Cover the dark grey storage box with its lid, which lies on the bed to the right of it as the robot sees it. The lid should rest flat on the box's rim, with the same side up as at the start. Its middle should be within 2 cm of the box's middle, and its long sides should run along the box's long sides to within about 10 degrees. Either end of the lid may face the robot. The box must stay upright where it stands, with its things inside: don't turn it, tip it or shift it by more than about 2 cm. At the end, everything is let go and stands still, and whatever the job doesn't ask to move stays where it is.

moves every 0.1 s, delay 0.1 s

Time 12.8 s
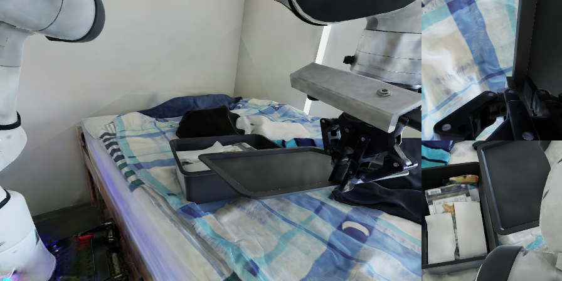C523 R556547325503598517469485594017e436481339

R481499537503502500490
R479499541504502500490
R478499542504501500490
R477499542504501501490
R484500529503502500490
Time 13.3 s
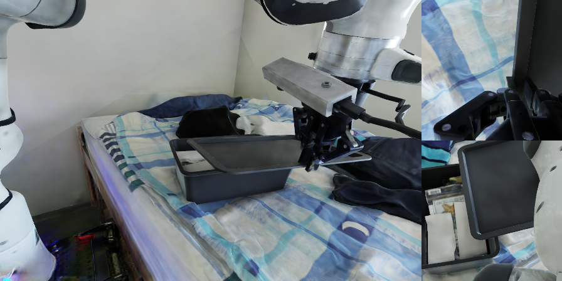C523 R548546340500598522469479593017e428477340

R485501529503502500490
R485501531503502499490
R482502537503502500490
R487501529503502499490
R486502530502503499490
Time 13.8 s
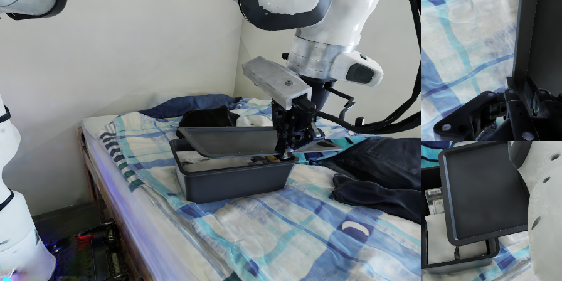C523 R540547353497596526469474591017e422474341

R485503531502503499490
R483505536503503499490
R488504528502502499490
R488509528501502498490
R488514528500503498490
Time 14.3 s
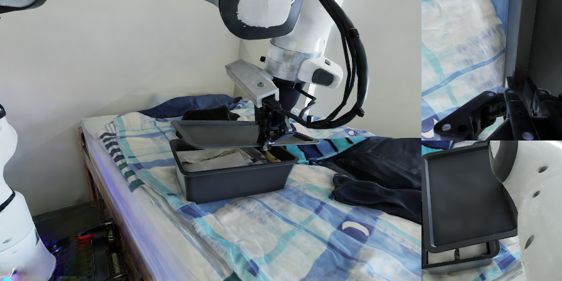C523 R534549365495596529469471591017e417472341

R488515526500503498490
R491521522500503498490
R495523515500503498490
R498523509500503498490
R501516505500503498490
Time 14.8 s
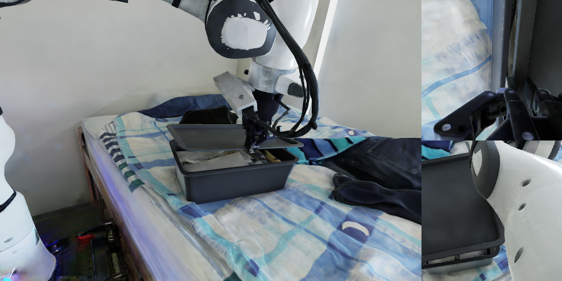C523 R529556374495596529469471591017e414471341

R503513503500503497490
R505511502501502497490
R506510502501502497490
R506509502501502498490
R506507502501502498490
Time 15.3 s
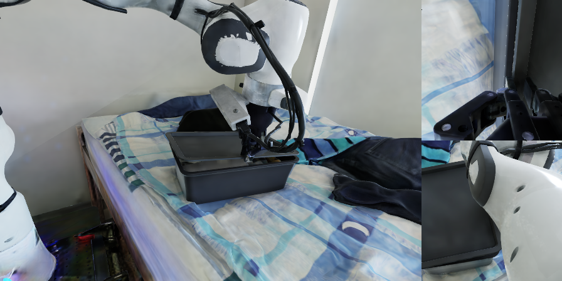C523 R527563375496596528470472591017e414471341

R507507503501502498490
R508508503501502498490
R508510502501502498490
R508509502
R508507502
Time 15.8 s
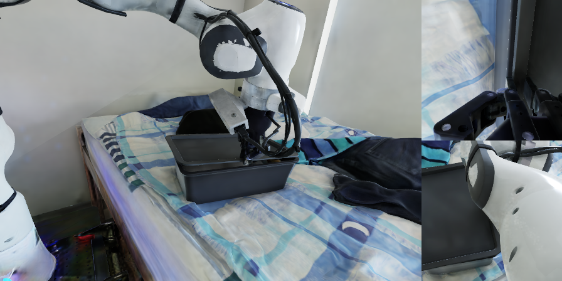C523 R527565375496596528470472591017e414471341

R509506502
R509505502
R508504502
R507503502
R506502501
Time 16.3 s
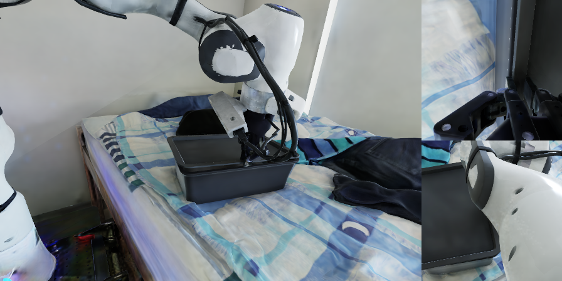C523 R528566375497596529471472591017e414471341

R504501501
R503500500
R502499500
R502499500
R502499500
R502499500
hold
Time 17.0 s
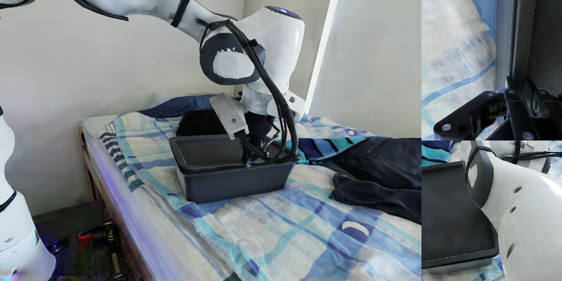C523 R529567376498596529471472592017e414471342

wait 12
R499503499
R499506499
R499507499
R499508499
R499508499500499500518
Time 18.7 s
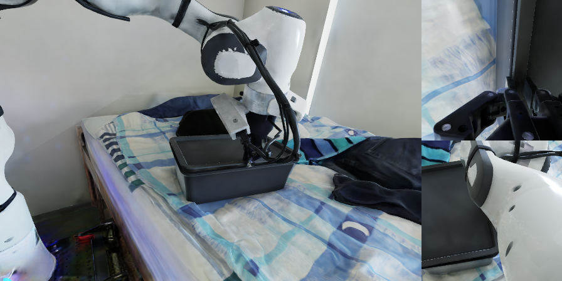C523 R529567376498596529471472591017e415472342

R499508499500499500518
R499507499500499500518
R499506499500500500511
R499504499
R499503499
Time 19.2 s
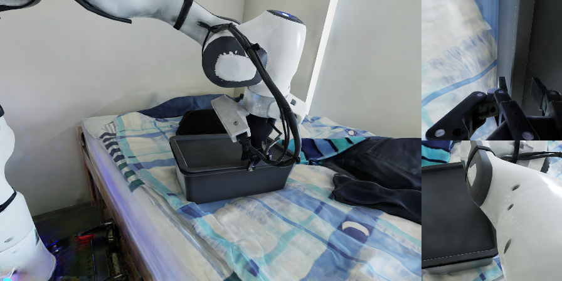C523 R529568376497596529471472591035e416472342

R499502499
R499502499
hold
hold
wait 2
R500487500500500499506
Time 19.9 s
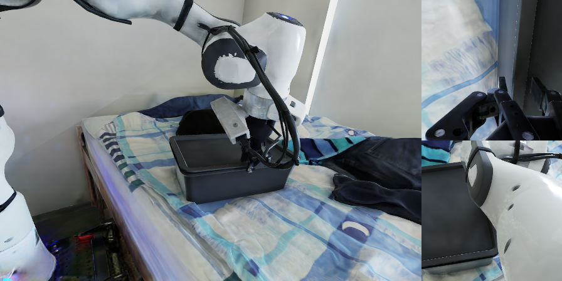C523 R529569375497596529471472591035e415472342

R499475499500500499506
R497456492500500499525
R494440486500500500521
R489434476499500502521
R486435469498501502512
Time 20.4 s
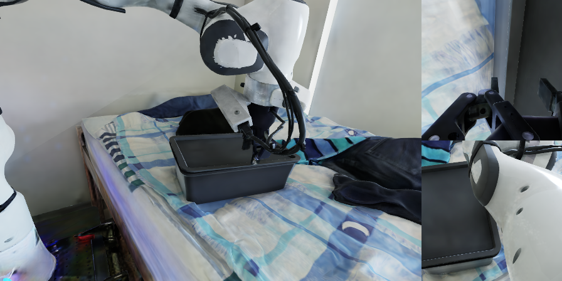C523 R530559374500595531469470590057e412471340

R485447467497501503500
R485459469497501503500
R488475479497501503500
R492487488496501503500
R494494493496501503500
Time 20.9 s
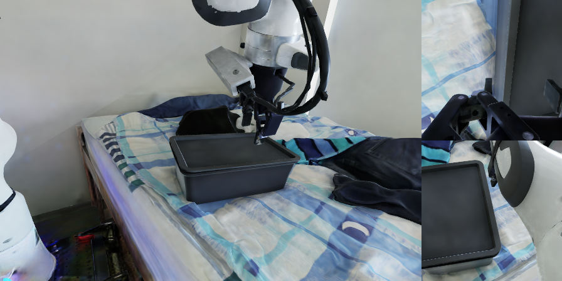C523 R526542365501594533469469590065e406469335

R495497496496500503500
R495497496496501503500
R495497496496501503500
R497496497496501503500
R499496499498501502500
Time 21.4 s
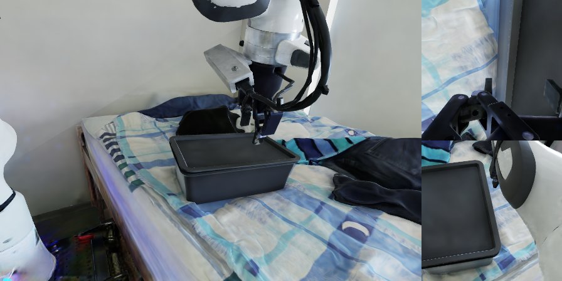C523 R525542364499595531470470591065e406469335

R500498501
hold
R501502501
R502502501
R502502500
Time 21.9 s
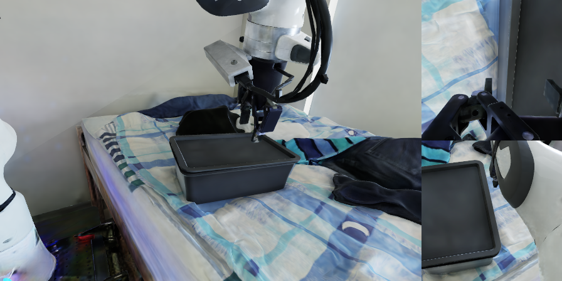C523 R525541363498595530471471591065e406469335

R501501500
hold
hold
hold
hold
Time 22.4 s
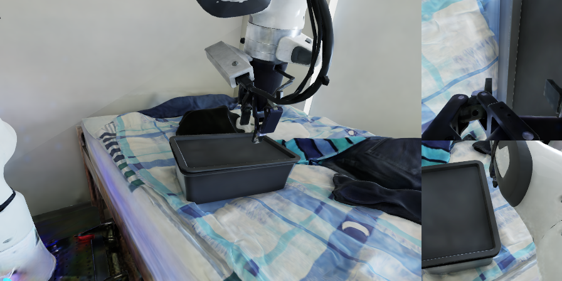C523 R525541364498596529471471591065e406469336

hold
hold
hold
hold
hold
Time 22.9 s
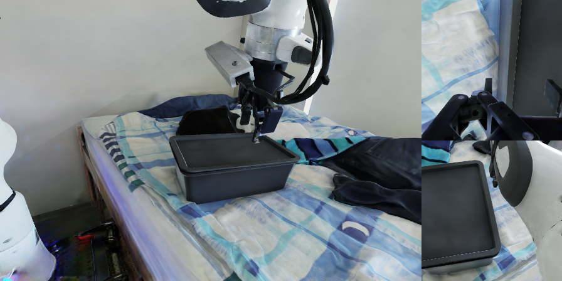C523 R525541364498596529471471591065e406469336

hold
hold
hold
hold
hold
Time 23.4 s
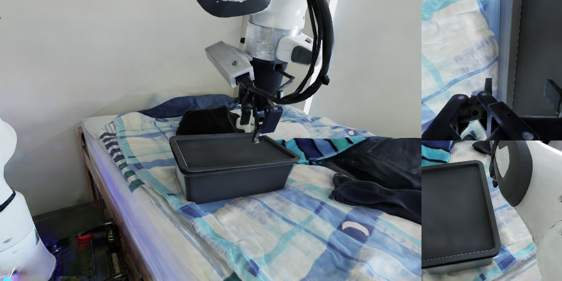C523 R525541364498596529471471591065e406469336

done
